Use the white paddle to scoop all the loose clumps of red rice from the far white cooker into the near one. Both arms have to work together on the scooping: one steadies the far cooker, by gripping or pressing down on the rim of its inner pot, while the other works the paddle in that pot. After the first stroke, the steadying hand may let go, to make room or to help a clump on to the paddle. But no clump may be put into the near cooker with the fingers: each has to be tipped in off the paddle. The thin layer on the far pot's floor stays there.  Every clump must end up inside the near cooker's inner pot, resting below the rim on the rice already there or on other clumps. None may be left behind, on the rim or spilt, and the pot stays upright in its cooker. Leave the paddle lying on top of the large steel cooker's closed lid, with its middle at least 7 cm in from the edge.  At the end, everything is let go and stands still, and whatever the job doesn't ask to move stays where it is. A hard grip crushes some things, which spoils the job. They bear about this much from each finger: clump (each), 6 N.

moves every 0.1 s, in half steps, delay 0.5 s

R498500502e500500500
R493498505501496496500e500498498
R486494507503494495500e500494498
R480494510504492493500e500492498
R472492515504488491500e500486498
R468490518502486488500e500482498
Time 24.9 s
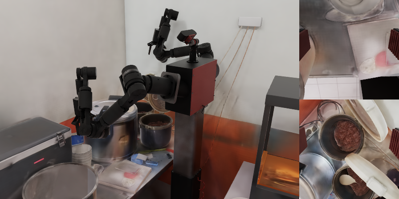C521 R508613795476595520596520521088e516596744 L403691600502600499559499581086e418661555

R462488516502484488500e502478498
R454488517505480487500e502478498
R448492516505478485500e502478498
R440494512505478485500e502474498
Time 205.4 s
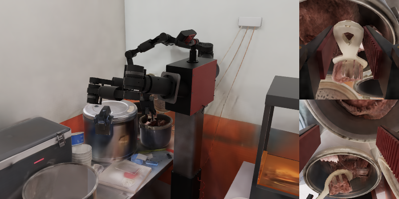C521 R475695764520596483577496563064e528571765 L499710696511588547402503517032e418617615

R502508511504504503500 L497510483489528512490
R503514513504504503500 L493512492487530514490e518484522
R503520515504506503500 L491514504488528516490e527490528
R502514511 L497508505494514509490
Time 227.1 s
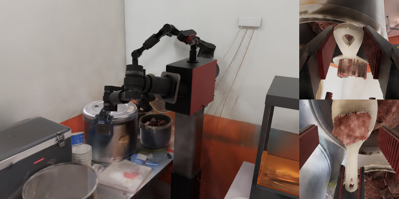C521 R470696764499600499594501535067e534554760 L479711744484572568407511466031e438632624

L512498484
L512498482498498498490
L515498479
L519498477498500498490
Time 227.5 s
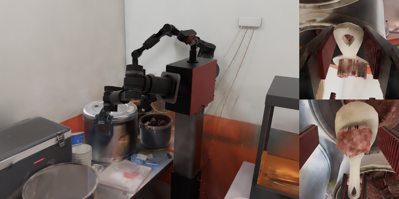C521 R470696764499600499594501535067e534554760 L483710739484572567407512465031e438633624

L519498475
L517498477498498500490
L517496477
L514498482498498498490
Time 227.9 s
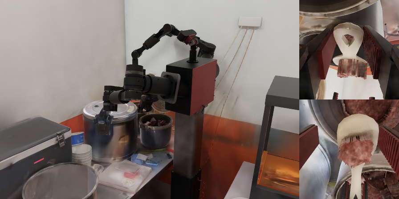C521 R470696764499600499594501535067e534554760 L485710735483573566407512464031e438632624

L514498482
R502500502 L515498479498498498490
R502500502500498498500 L517498477
R502502502 L517498477498500500490
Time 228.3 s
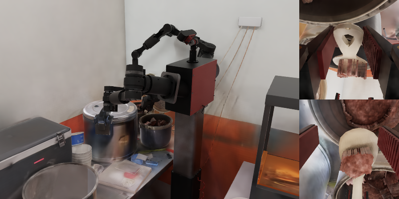C521 R470696764499600499594501535067e534554760 L488709730483574565408512463031e438633624

R501500504 L518498475496500499490e503492507
L518498475e503492507
L512496484
R502500502 L513498484498498498490
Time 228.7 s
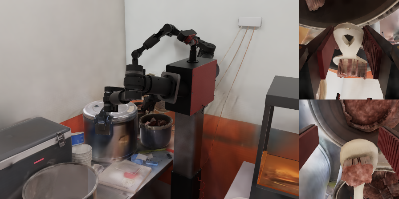C521 R470695764499600499594501535067e534554760 L491709726483575564409513461031e438633624

R502502502500498498500 L517498479
R502500502 L519498475498498498490
R503500505 L519498475
R503500505500498500500 L519498477498498498490
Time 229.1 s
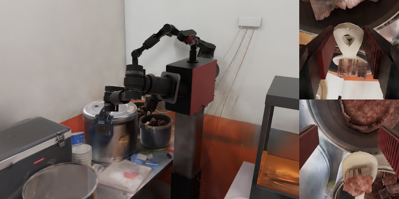C521 R470695765500600499594501535067e534554760 L495709721484576562409513461031e439633625

R501500504 L519498477
L513498484
R504500503500498498500 L513500484496498497490e503492507
R504500503 L516502481497496493490e505492507
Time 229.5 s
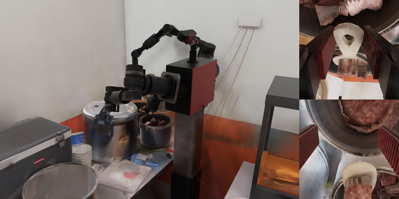C521 R471695766500600499593500536067e534554760 L497708717483577562410513459031e440633625

R501502504 L519502477497496493490
R501502504500498500500 L519502477497496495490
R503500505 L521502478497494493490
R503500505 L518502481497496493490
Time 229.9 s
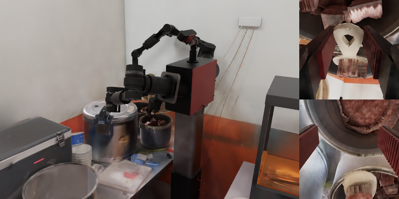C521 R471695766501600499593500537067e534554760 L501708713484578561410514458031e441634625

R503500505500498498500 L516504481497496493490
R503500505 L521504480498494491490
R501500504 L523506480496494491490e507500504
R502500502500498498500 L521506480496492491490e507498504
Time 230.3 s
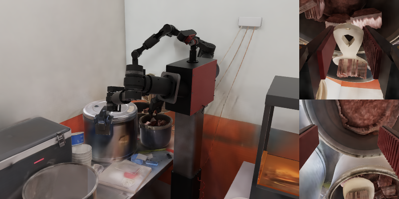C521 R472696767501600500592499538067e534554760 L504708709485580559413517455031e442634626

Re500502502 L511502488499496496490e502488509
R504500503 L513502486499496496490
R502500502e500500500 L508502491e498484508
L507502495498500498490
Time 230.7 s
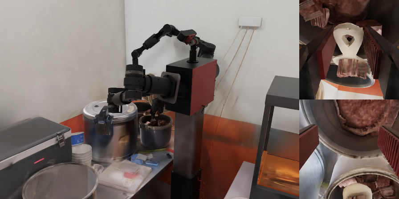C521 R472696768502600500592499539067e534554761 L508709705487582556416521451031e443636626

Re500500500 Le496480507
Re500500500 Le496472511
R502500502500498500500 L508502491499496494490
Re500500500 L508500493499496496490e497484505
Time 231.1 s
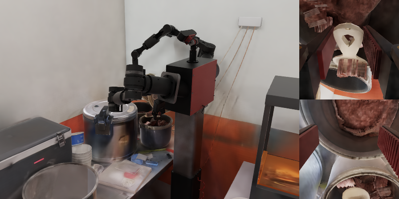C521 R473696768503600500592498540067e534555761 L511710702489583554419524447031e444633627

Re500502500 L503502496e499472512
R502500502 L508500493499496494490
Re500502502 L508500493499496494490e497486504
Re498502500 L503502495e500474510
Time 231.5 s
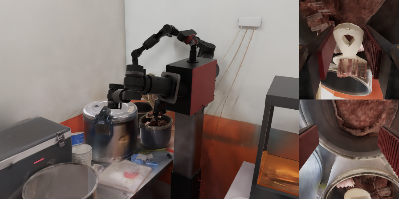C521 R473696769503600500592498540067e534555761 L513710701491584554419525447031e444630629

R502502502500498498500 L508500493501498496490
R501502504e498504502 L508500493e501486504
R499500504 L513504488497496493490
Re500500500 L508502491499496496490e501488504
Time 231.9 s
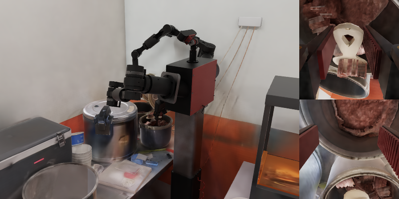C521 R473696769503600500592498540067e534555761 L515711700492584553422528444031e444627630

R502500500 L508502493499498496490
Re500500500 L505500497e501484506
R504500503500498500500 L510502492500494492490
R505500507500496498500 L517502485501490486490
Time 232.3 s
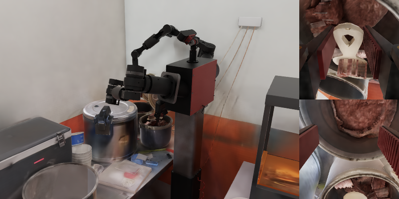C521 R473696769503600501591497541067e534555761 L516711698494585553424530443031e444624631

R503500505e498502500 L513504488500494490490e491502494
R501500504 L513504488501494488490
R504502503 L510500492500496490490
R506508509500496498500 L513500486499494484490
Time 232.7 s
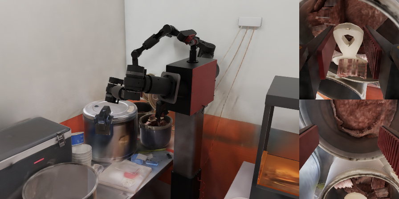C521 R473696769503600500591497541067e534555761 L518711697496585552427533441031e443622632

R509514516501492496500 L518500483499490473490
R510520519501492494500 L511502486499492475490
R510520519503492495500 L502500492499496484490e469532465
R511522517503492496500 L499498494499496485490e471532465
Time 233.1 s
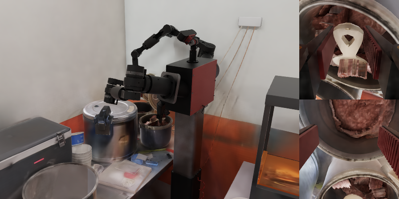C521 R474696770504600501591496542067e534556762 L521712694501586552433539437031e441623630

R511524517501492496500 L502498492497496485490
R509520514501494496500 L501500494499498487490
R507518514501494496500 L499500496500500490490
R509520514501492496500 L499498496498498491490
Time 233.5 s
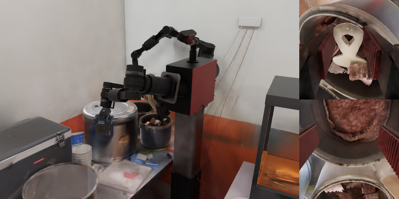C521 R476699774507600502588493547067e533558763 L524712692511585552443548434031e435628625

R511522517501492496500 L499498496498498491490e487522475
R511524517501492494500 L500496498500500490490e484528468
R509522514503494495500 L499500496498498489490
R509522514503494496500 L499498496499498494490
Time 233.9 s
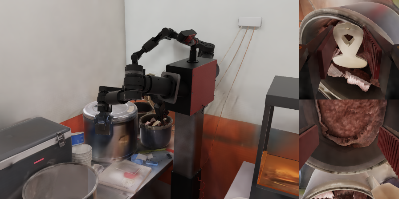C521 R478703777509600503585490552067e531562763 L524711690519584551449553432031e430633618

R509522514501492496500 L500494498
R511524517501492494500 L500494498
R509524516501492494500 L500494498e500516490
R507522514501492496500 L500496498498500498490e502520488
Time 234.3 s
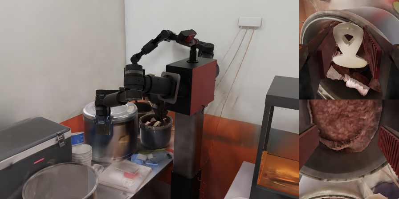C521 R479707780512599505582487556067e530565764 L524711690524583551453556432031e427636614

R508522510503494496500 L503492496
R507522508503492496500 L503486496
R507524508501492496500 L500486498
R505522507501494496500 L502486498
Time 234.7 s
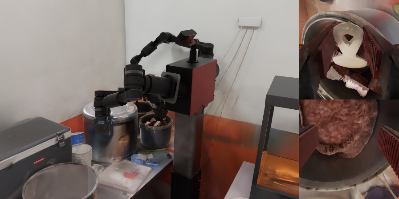C521 R481712783515599507578484560067e528569764 L524710690525582551454556432031e426637613

R505520507501494496500 L500488498e505514495
R505516505501494496500 L500488498e506518493
R505512503 L503492496
R504512503500496498500 L502492498
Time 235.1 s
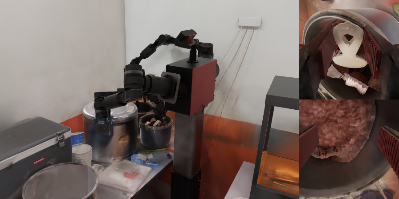C521 R482716785517598509574481564067e526573764 L524708689526582551454556431031e426638611

R502512502 L502492498
R502512502500496498500 L502492498
R502512500 L502492498e508516493
R504510501500496498500 L500492498e508520491
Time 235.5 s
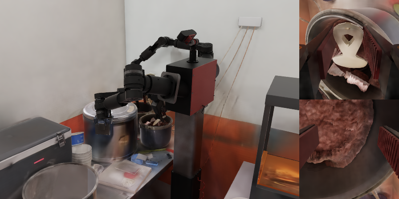C521 R483720787519598510571479567067e525577763 L524706689525582551455556431031e426639611

R504508503 L503494496
R502508502500498498500 L502494498
R502508500500498498500 L500496500
R502506500502498498500 L500496500
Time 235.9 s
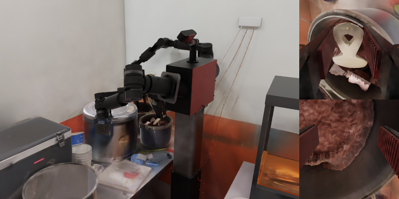C521 R484722787520597511569478569067e524579763 L524704689525582551454556431031e426639611

R500506500500498498500 L500496498e508518493
R500506502 L500496498e510522490
R502506502500498498500 L502498498
R502504500 L502496500
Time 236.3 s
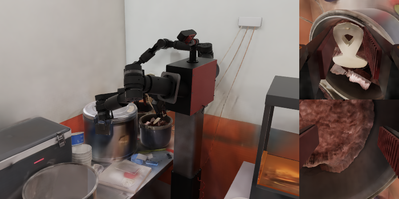C521 R484724788521597512568477570067e524581763 L524703688525582551455556431031e427642610

R502504500 L500496500
R502504500500498500500 L500496498
R502506500 L500496498e509518494
R502504500500498498500 Le510520492
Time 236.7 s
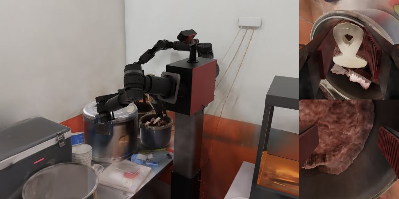C521 R484725788522597512566476571067e523583762 L524702688526582550454556431031e428644610

R502504502 L502498498
R502506502500498498500 L502496500
R502506500 L502496500
Le507512495
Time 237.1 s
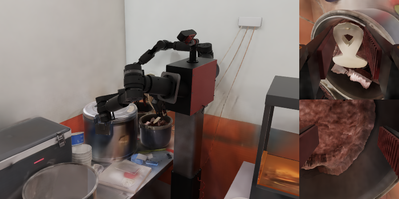C521 R484726788522597513566476571067e523583762 L524701688525582551454556431031e429644610

Le506512493
hold
hold
hold
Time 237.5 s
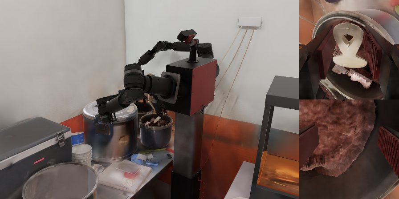C521 R484727788522597513565475572067e523585761 L525701688526582551455556431031e430646609

R496500501502486500500 L492506509501504513490
R493500503504472503500 L484510517502508527490
R496498499502480502500 L491506514502506521490
R496498499502482500500 L493504515502506521490
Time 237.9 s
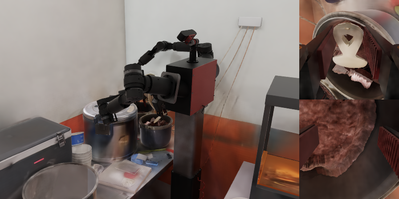C521 R484727788523597513564475572067e522585761 L525700688526582550454556431031e431647609

R493500503502474500500 L486508518500510529490e536482540
R496500501502482502500 L491506512500508520490e529488529
R500498500502494502500e502492498 L501502504501502506490e507484516
R498498502502486500500 L494506509501504515490
R498500502500488500500e500494498 L492504511501504515490e511468527
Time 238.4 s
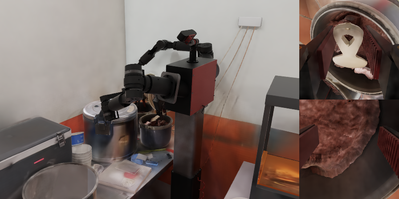C521 R484728788520597517553475581067e522582760 L522702691516585551445550434031e434643615

Re500498500 L499500504e498466520
Re500498500 Le489464514
Re500500500 Le489466512
Re500500500 Le491466512
